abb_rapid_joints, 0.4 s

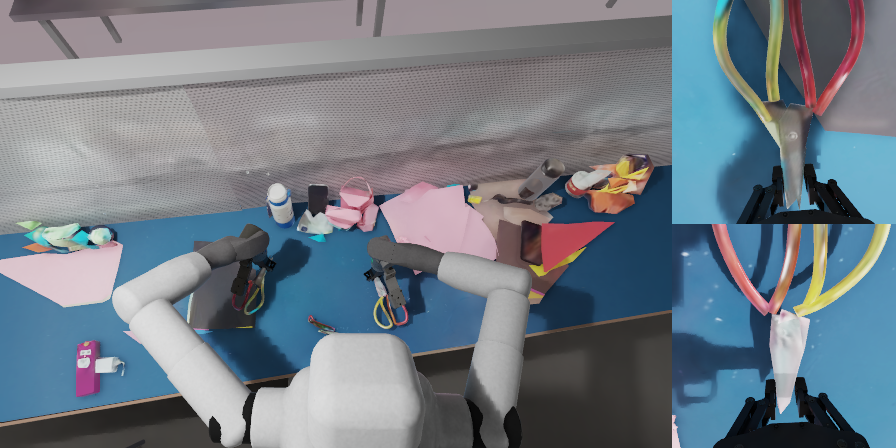R joints 79 23 -110 -82 -41 -47 47, 397 -86 48, 0 0 -100, -46 89 0, 18. L joints -95 48 129 -86 60 -52 -19, 416 287 61, 0 0 -100, 38 93 0, 20. Camera 56 57 1256, 40 0 -92, 2 -100 1
T_ROB_R: MoveAbsJ [78.9,22.8,-110.5,-81.6,-41.4,-46.7,47.2], vmax, fine, tool0;
T_ROB_R: g_MoveTo 18.1;
T_ROB_L: MoveAbsJ [-94.8,47.8,129.4,-86.4,60.5,-52.0,-19.0], vmax, fine, tool0;
T_ROB_L: g_MoveTo 20.2;

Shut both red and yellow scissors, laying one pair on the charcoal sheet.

T_ROB_R: MoveAbsJ [78.5,19.0,-110.3,-79.6,-41.2,-46.9,47.6], vmax, fine, tool0;
T_ROB_R: g_MoveTo 0.0;
T_ROB_L: MoveAbsJ [-95.3,50.4,130.1,-86.0,60.3,-52.1,-19.0], vmax, fine, tool0;
T_ROB_L: g_MoveTo 0.0;
